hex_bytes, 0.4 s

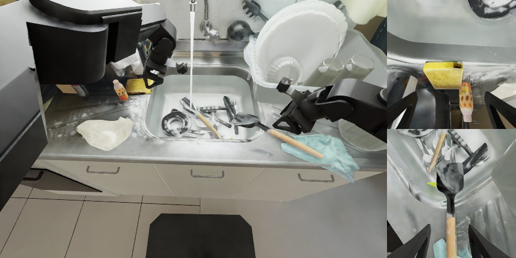R 255 435 284, -33 90 28, 62 -2 78, 50. L -164 445 483, -48 88 1, 1 2 -100, 90. Base. Camera 649, -1 86 50, 100 1 0

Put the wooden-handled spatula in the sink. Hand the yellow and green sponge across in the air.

7AF7F47CE83181B7D17DC83A7D47CF80F81180415E800800800
